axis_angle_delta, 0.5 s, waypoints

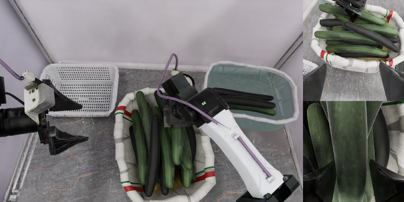R 358 -69 233, 42 8 -90, 7 -100 -6, 52. L 279 191 413, 29 -90 -31, -95 -31 3, 87. Camera 70 20 888, 49 -1 -87, 0 -100 1

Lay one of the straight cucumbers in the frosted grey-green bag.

right position: -0.2 0.2 1.9; rotation: 0.58 -0.77 0.24 3.0; gripper: 2.1
